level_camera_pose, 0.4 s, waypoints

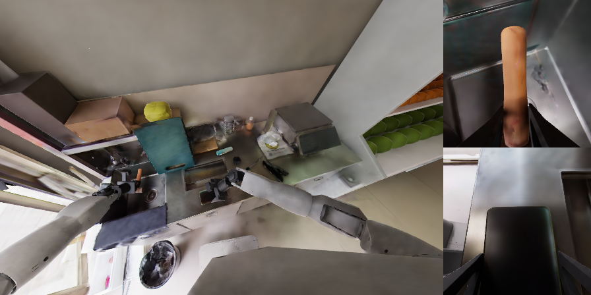R -63 745 228, -65 73 -21, -30 1 95, 79. L -550 772 310, 4 77 64, 100 -1 -5, 28. Base. Head -8 52. Camera 778, 0 79 61, 100 0 0
R484686307435573479470501595079 L362693328504577564600499495028 B500500500 E500500

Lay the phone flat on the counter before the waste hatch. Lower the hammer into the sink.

R485690308436574479470501595039 L360706329497580559600500504000
